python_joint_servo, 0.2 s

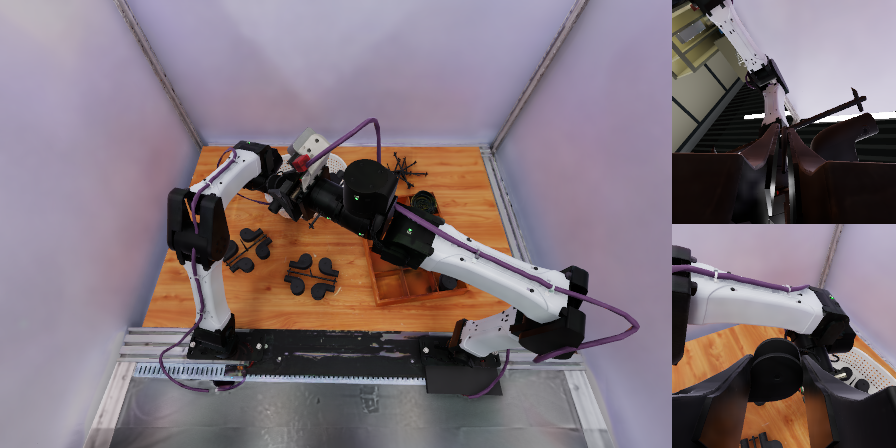R joints 65 84 87 -3 5 -7, 224 115 430, 51 86 0, 85 -51 11, 39. L joints -13 118 99 -84 79 -48, 304 58 262, -27 -94 -19, 82 -33 46, 4. Camera -110 -2 853, 51 3 -86, 2 -100 -2
right.servo_j([1.129, 1.465, 1.526, -0.054, 0.093, -0.115])
right.gripper.move(0.039)
left.servo_j([-0.230, 2.056, 1.722, -1.464, 1.372, -0.839])
left.gripper.move(0.004)

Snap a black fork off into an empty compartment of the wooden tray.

right.servo_j([1.135, 1.333, 1.463, -0.135, 0.112, -0.103])
right.gripper.move(0.000)
left.servo_j([-0.230, 2.056, 1.722, -1.467, 1.372, -0.839])
left.gripper.move(0.000)
